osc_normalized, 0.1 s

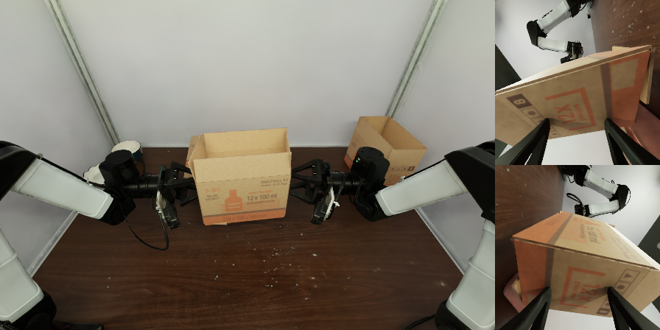R 309 -117 179, 4 100 -1, -24 2 97, 74. L 294 117 180, 8 -100 1, 27 1 -96, 74. Camera -113 -14 582, 77 2 -64, 2 -100 0

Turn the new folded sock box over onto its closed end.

[0.005, -0.002, -0.077, 0.005, -0.015, 0.001, -0.58, 0.004, 0.002, -0.066, -0.005, -0.017, 0.001, -0.58]
